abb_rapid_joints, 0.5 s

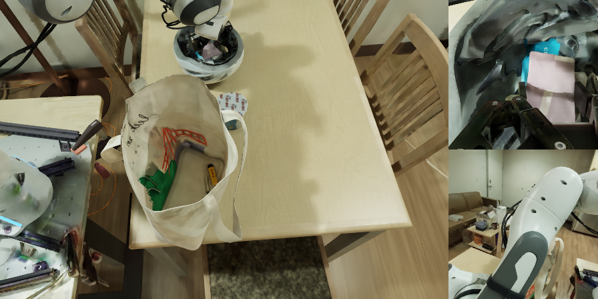R joints 29 47 16 -98 7 145 98, 467 490 87, -15 22 -96, 89 46 -3, 55. Camera 479 -295 852, 2 47 -88, 100 -6 -1
MoveAbsJ [28.6,46.9,15.8,-97.7,6.6,145.1,97.9], vmax, fine, tool0;
g_MoveTo 55.4;

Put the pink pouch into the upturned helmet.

MoveAbsJ [28.5,46.6,15.8,-97.9,6.6,144.7,97.9], vmax, fine, tool0;
g_MoveTo 72.1;
